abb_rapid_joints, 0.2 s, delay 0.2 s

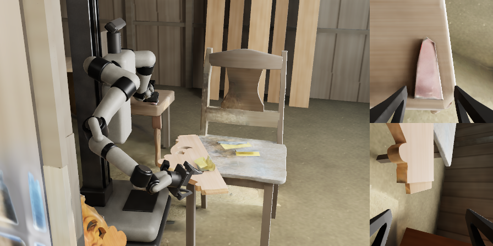R joints 20 61 25 -80 -43 -69 -1, 377 -420 79, 69 60 -40, 42 11 90, 86. L joints 9 32 89 -57 11 29 -14, 10 812 16, 12 81 -57, 99 -15 1, 54. Camera 479 -1818 827, -9 93 -34, 100 10 0
T_ROB_R: MoveAbsJ [19.8,60.5,24.8,-80.1,-42.9,-69.3,-1.5], vmax, fine, tool0;
T_ROB_R: g_MoveTo 85.6;
T_ROB_L: MoveAbsJ [9.2,31.7,88.9,-56.6,11.0,29.2,-13.5], vmax, fine, tool0;
T_ROB_L: g_MoveTo 53.5;

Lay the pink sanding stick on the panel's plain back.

T_ROB_R: g_MoveTo 85.7;
T_ROB_L: MoveAbsJ [8.0,38.5,84.5,-42.7,14.5,21.3,-13.2], vmax, fine, tool0;
T_ROB_L: g_MoveTo 53.6;
